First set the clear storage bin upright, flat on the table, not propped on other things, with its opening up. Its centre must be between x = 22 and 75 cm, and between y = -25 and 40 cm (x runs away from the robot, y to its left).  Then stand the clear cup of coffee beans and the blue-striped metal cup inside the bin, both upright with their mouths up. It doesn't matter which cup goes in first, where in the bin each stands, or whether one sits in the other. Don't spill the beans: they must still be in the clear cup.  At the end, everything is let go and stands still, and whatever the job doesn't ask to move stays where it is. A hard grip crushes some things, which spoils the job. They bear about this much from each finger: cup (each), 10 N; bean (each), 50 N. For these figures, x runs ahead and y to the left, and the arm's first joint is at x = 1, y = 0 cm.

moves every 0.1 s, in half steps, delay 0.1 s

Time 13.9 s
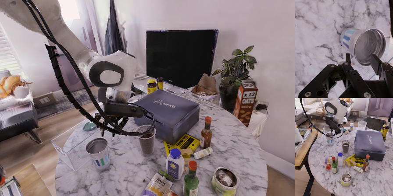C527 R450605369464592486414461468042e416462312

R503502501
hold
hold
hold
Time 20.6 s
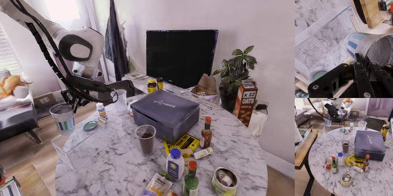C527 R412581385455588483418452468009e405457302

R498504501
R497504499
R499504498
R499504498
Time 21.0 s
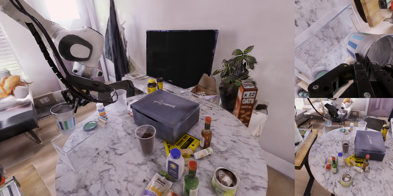C527 R412581385455588483417452470009e405457302

hold
hold
hold
hold
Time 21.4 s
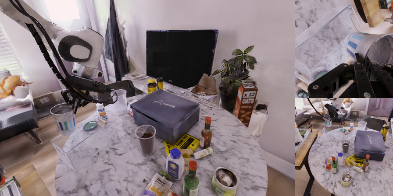C527 R412582385455588483417452470009e405457302

hold
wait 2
R499522498
R499544498499498503500
R495578496
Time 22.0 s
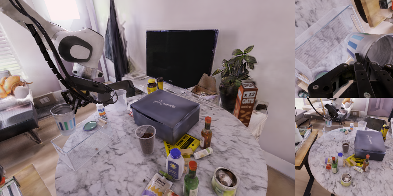C527 R412582385455588483417452471009e406458303

R492602496
R489614495500496500500
R487616495502496496500
R488608496503494493500
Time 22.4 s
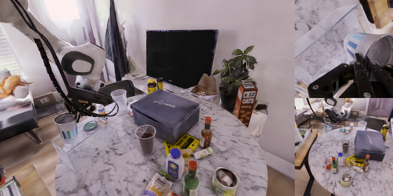C527 R411596384455588483417452472009e407460310

R488598496504494492500
R490586500506494491500
R491576501506496491500
R491556501508496490500
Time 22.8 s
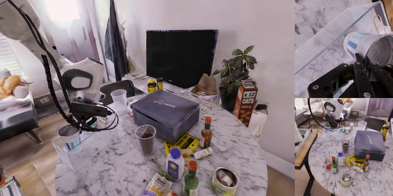C527 R411613383461591484414458471009e408464319

R488540501508494490500
R488522501506494491500
R488512501507496493500
R493504500504496495500
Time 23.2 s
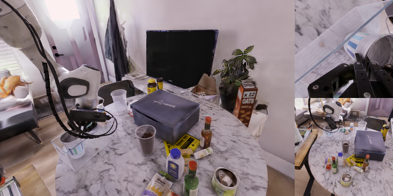C527 R410618383465593486413463469009e408465322

R494500499
R494498499
R494496499
R494496499
R494496499
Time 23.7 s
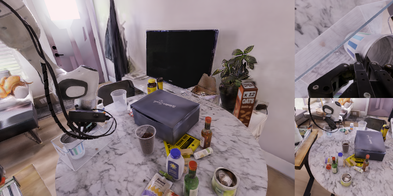C527 R410619384467593487412464468009e408465322

R496496498
R501496497
R503496498
R505496497
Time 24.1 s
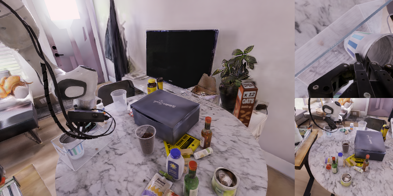C527 R408619384467593487412464467009e407465322

R505496497
R503496498
hold
hold
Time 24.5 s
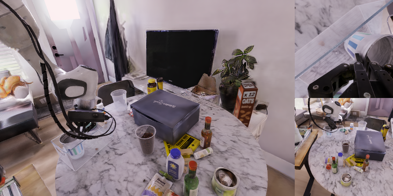C527 R409618383467594487412465468009e408465321

hold
hold
hold
R500502500500500500511
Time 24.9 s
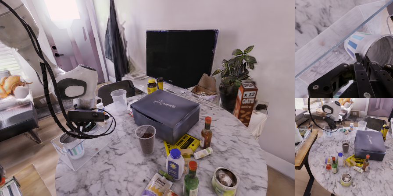C527 R409618383467594487412465467009e407465321

R500500500500500500511
R506474501500500500509
R511448505
R523414506
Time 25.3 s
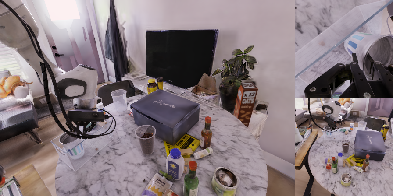C527 R409617384468594487412465467020e407464320

R533386506499504503500
R574392502501514504522
R610410497501524504522
R644442490499534506520
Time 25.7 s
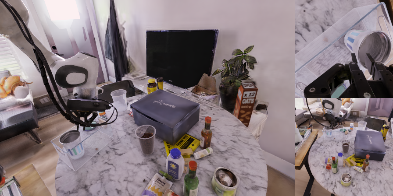C527 R416604384468594489411466470027e407460311

R661468486498538504510
R668486486496540505500
R668496490496540505500
R667508496497540507500
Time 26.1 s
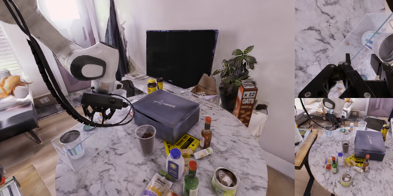C527 R439597381466594497407466489042e411459306

R670516499497540507500
R669526505498540508500
R668530507498542508500
R671536511500542510500
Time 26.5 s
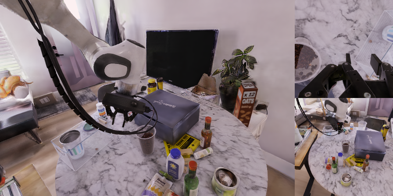C527 R465597376466594503406466509042e418462309

R672540512501542509500
R664540512501540509500
R656542514500536507500
R622536518500528507500
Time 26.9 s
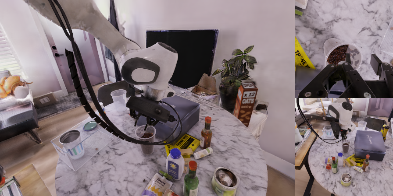C527 R489601374466593511411464529042e428468315

R591530522500520507500
R553522527502512506500
R529516528502506506500
R514510527
